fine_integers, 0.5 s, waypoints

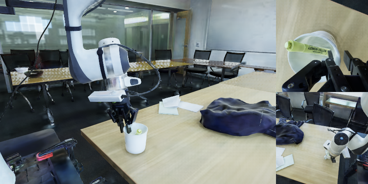R 431 108 74, 8 -17 -98, -38 90 -19, 27. Camera 99 -389 413, 59 75 -29, 79 -62 1
43128,10812,7439,-6165,30260,-2859,2707

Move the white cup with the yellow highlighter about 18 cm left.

43294,10722,7435,-6132,30283,-2939,2459
